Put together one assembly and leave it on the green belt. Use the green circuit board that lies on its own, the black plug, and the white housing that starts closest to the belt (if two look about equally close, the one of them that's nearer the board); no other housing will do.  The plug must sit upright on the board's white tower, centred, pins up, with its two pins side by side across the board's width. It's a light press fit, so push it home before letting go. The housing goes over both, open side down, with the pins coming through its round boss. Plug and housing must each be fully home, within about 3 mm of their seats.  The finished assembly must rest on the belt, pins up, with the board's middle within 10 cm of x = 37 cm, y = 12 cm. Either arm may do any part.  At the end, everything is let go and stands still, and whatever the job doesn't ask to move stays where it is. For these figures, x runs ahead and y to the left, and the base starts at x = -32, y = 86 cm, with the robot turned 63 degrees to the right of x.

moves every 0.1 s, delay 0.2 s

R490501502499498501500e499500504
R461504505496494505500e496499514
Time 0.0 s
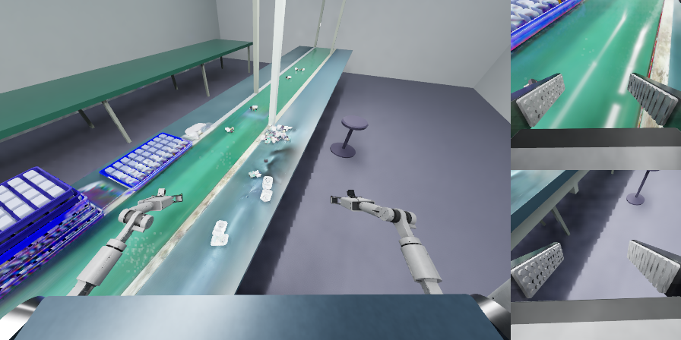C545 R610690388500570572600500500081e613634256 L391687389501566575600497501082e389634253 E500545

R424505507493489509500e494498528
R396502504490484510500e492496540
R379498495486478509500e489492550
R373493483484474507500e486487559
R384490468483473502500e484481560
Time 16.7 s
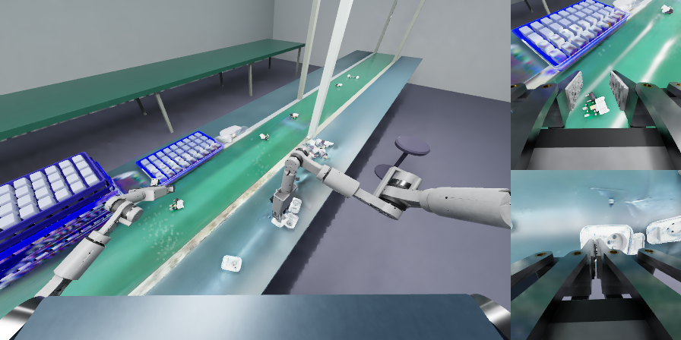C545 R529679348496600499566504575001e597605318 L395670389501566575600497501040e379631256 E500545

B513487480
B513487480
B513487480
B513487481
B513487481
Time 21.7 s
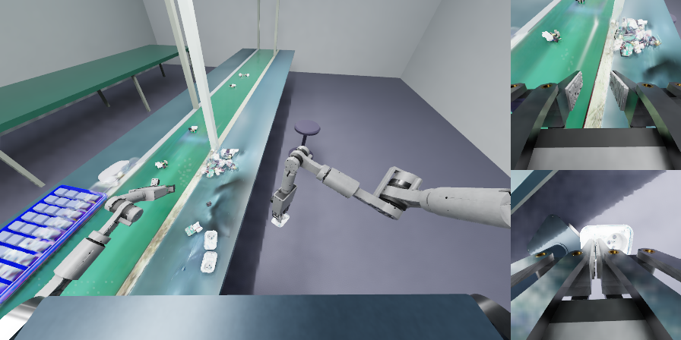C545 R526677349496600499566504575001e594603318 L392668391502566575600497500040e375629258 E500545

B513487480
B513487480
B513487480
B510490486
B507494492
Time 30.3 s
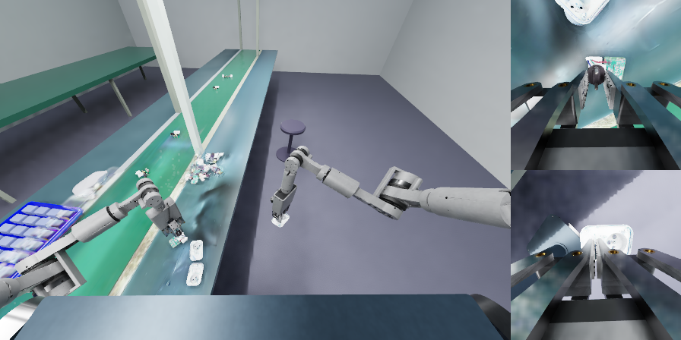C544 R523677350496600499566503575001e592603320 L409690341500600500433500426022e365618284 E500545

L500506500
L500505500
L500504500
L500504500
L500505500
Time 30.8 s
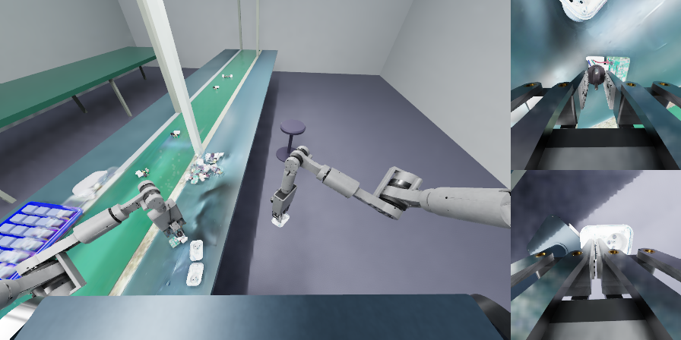C544 R523677350496600499566503575001e592603320 L409693341500600501433501426022e365619283 E500545

L500504500
L500503500
L500503500
L500504499
L500502500
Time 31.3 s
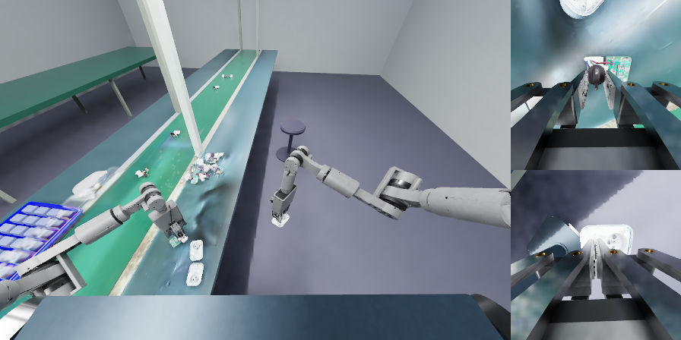C544 R523677350496600499566503575001e592603320 L409695341500600501433501426022e365619283 E500545

hold
hold
hold
L500500500500501500540
L500500500500500500540
L500500500500500500534
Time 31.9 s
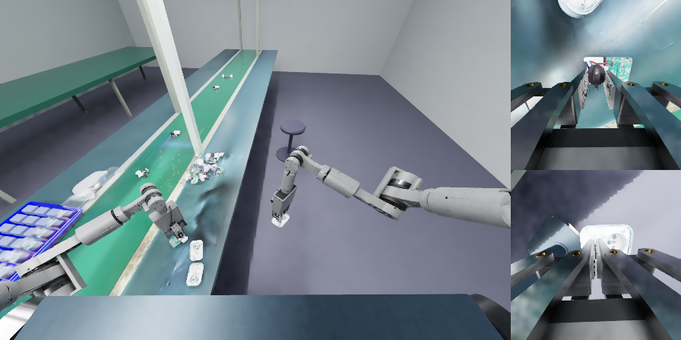C544 R523677350496600499566503575001e592603320 L409696341500600501433500426025e365619283 E500545

L500500500500500500515
hold
hold
hold
hold
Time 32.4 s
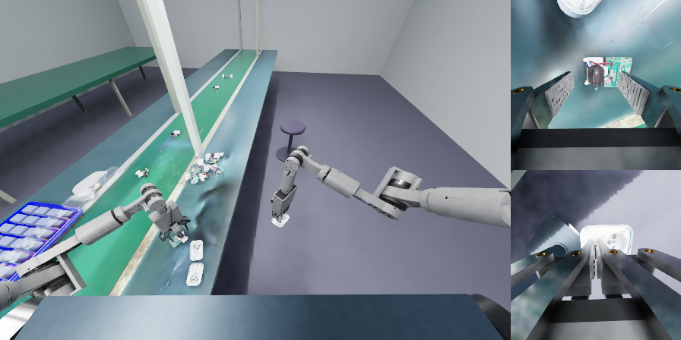C544 R523677350496600499566503575001e592603320 L409696341500600501433500426062e366619282 E500545

L500500500500478500500
L500500500500455500500
L502500499500450499500
L502500499500451499500
L502501499500451499500
L502501499500450499500
L502500498499449499500
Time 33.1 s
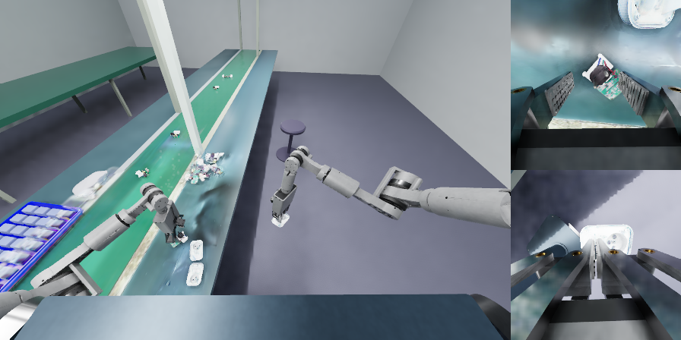C544 R523677350496600499566503575001e592603320 L409696342500600501509501400062e375625277 E500545

L502500499500450500500
L502500499500473500500e509503497
L503500499500495499500e497499501
hold
hold
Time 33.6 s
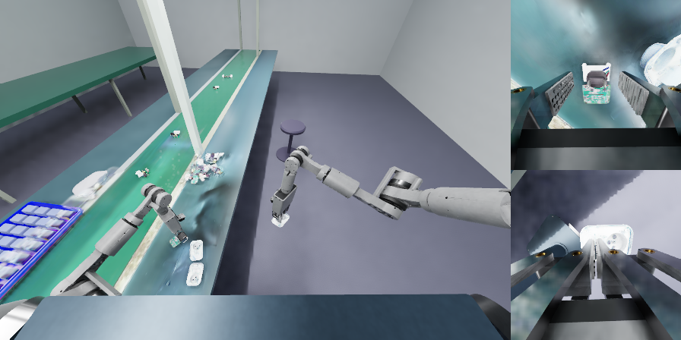C544 R523677350496600499566503575001e592603320 L410697340500600500573500432062e386629273 E500545

hold
L500506500e499500500
L502518500e498500499
L501520500e498500499
L500510499e500500500
L499502499
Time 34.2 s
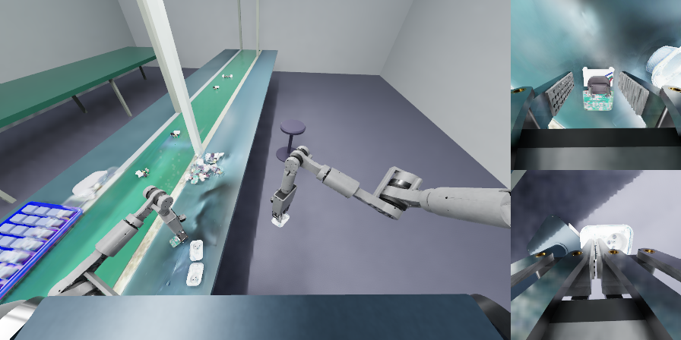C544 R523677350496600499566503575001e592603320 L410701341500600501574500432062e385629273 E500545

hold
hold
hold
L500500500500499500475
L500500500500499500475
L501500500500500500481
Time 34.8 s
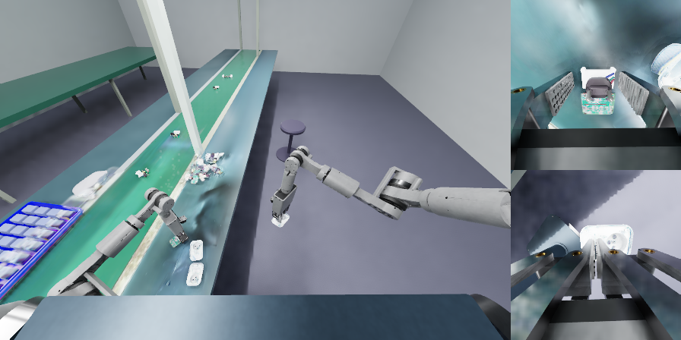C544 R523677350496600499566503575001e592603320 L410702341500600500574500432059e385629273 E500545

L500500500500500500494
L500499500500500500494
L500500500500500500494
L500485500500500500504
L500470500
L501465502
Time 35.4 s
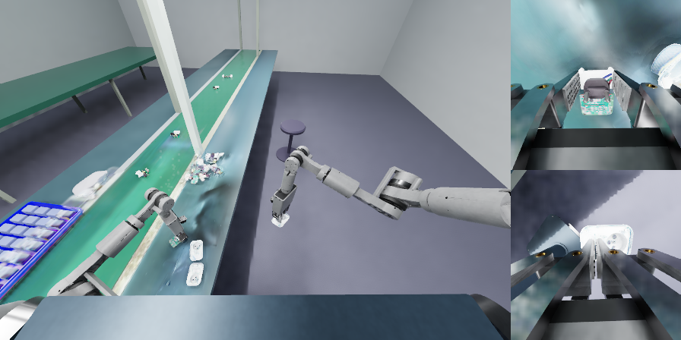C544 R523677350496600499566503575001e592603320 L410701340500600500574500433043e384628273 E500545

L501465502e491494513
L501479502e491495510
L499495502
hold
hold
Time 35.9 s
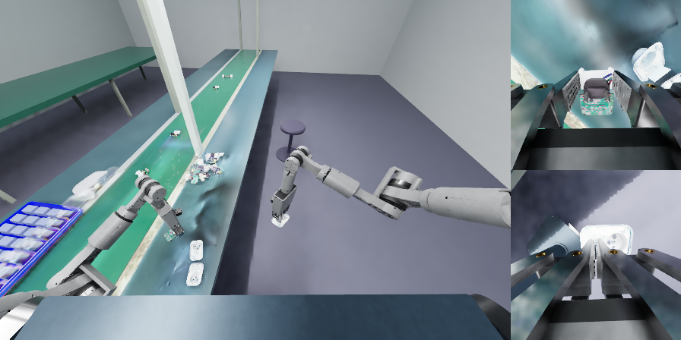C544 R523677350496600499566503575001e592603320 L410687341500600501574500433043e381627278 E500545

hold
L489503503499496500500e496499501
L460511510498485501500e484496501
L425517517498472502500e471492501
L396518517499462502500e461488500
L381516513500457502500e456485499
L380512505500456501500e457482499
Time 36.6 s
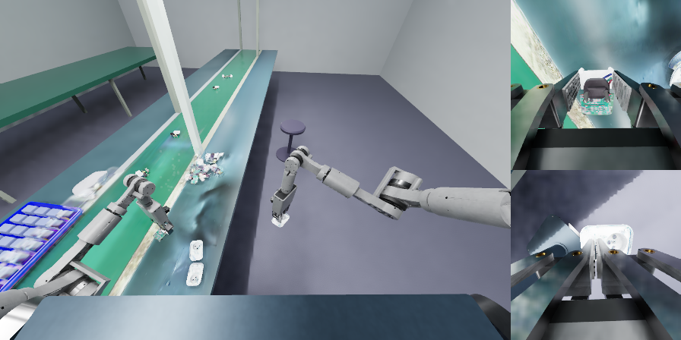C544 R523677350496600499566503575001e592603320 L388693346499600498591500457043e374624278 E500545

L389505499502459500500e460482498
L413501495502468500500e469484497
L447499496502480499500e481490498
L480498497501492500500e493496499
L497499499
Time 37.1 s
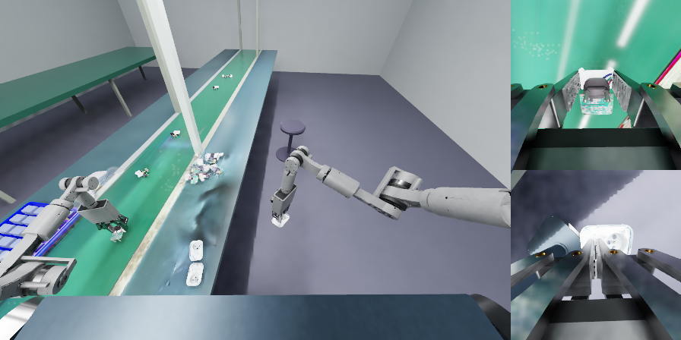C544 R523677350496600499566503575001e592603320 L333697347499600499596501527043e355616277 E500545

hold
hold
hold
L500503500
L500507500
L500507500
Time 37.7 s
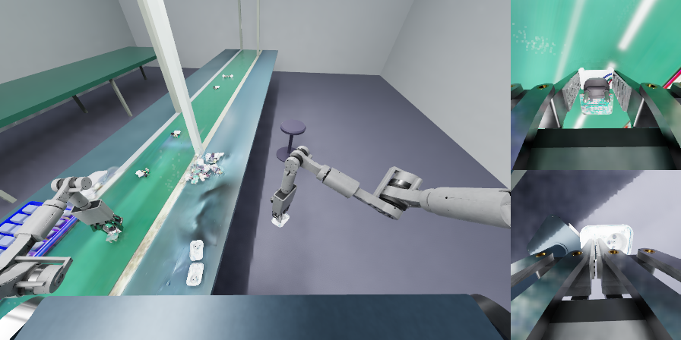C544 R523677350496600499566503575001e592603320 L330697346500600500595500531043e353616277 E500545

L500506500
L500504500
L500504500
L500505500
L500503500
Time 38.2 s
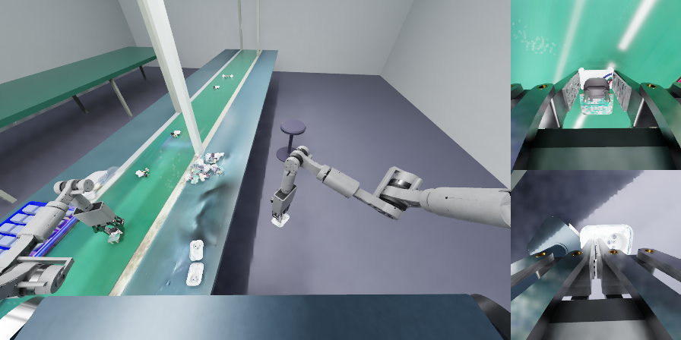C544 R523677350496600499566503575001e592603320 L330700346500600500595500531043e354616277 E500545

L500503500
L500504500
L501502500
hold
hold
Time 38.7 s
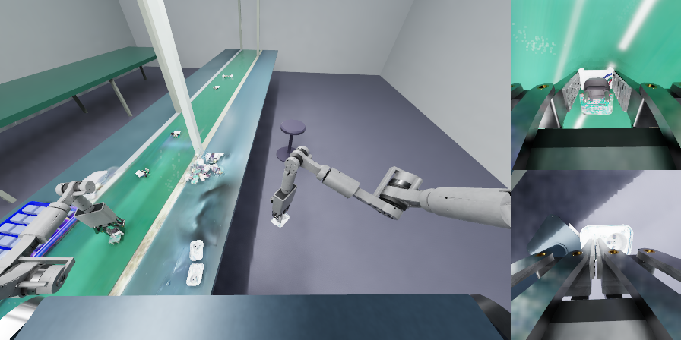C544 R523677350496600499566503575001e592603320 L330702346500600500595500531043e354616277 E500545

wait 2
L500500500500500500537
L500500500500500500537
L500499500500500500530
L500499500500500500511
L499486501
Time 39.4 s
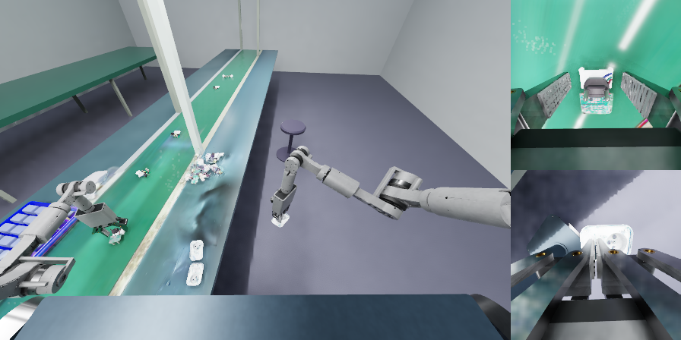C544 R523677350496600499566503575001e592603320 L330702346500600500595500531073e354616277 E500545

L500473500
L500469500
L499468502
L499483501
L499496501
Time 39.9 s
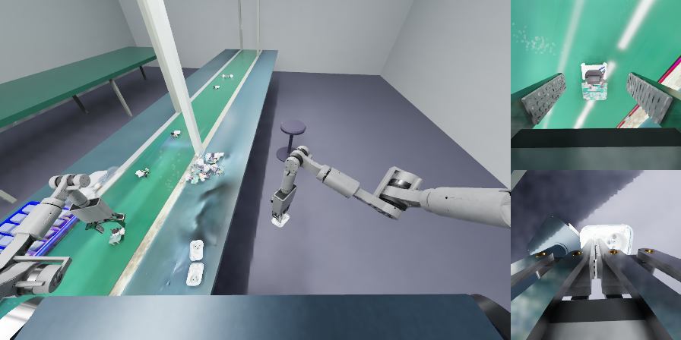C544 R523677350496600499566503575001e592603320 L331692346500600499595501530079e352615277 E500545

hold
hold
R497499499499501501499e499500500
R488496495495502505499e496500500
R475490491489504510499e493500499
R464483490484506516499e490500499
